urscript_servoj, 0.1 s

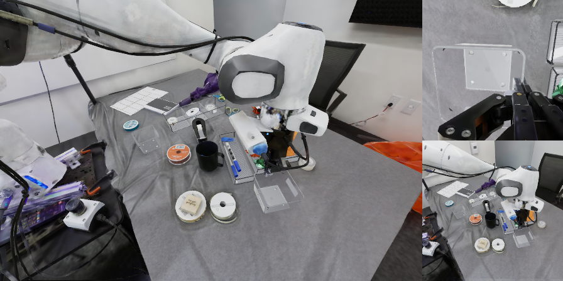R joints -34 56 -8 -61 1 117 -16, 590 -505 142, -6 -7 -100, 41 91 -9, 3. Camera 307 -658 536, 40 62 -67, 81 -58 -6
servoj([-0.6001, 0.9720, -0.1379, -1.0621, 0.0240, 2.0390, -0.2802])
rq_move(247)

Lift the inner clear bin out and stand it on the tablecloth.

servoj([-0.6065, 1.0633, -0.1445, -1.0135, 0.0224, 2.1079, -0.2679])
rq_move(255)
